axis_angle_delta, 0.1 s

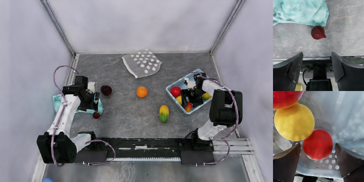R 245 -300 40, 7 23 -97, 16 -96 -21, 75. L 184 309 137, 25 -1 -97, -4 -100 0, 66. Camera -165 16 950, 50 2 -87, 0 -100 -3

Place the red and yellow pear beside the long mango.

right position: 0.4 0.4 -1.1; rotation: -0.06 -0.86 -0.51 0.4; gripper: 7.5
left position: -0.8 0.0 0.7; rotation: 0.03 0.88 0.48 1.6; gripper: 6.7
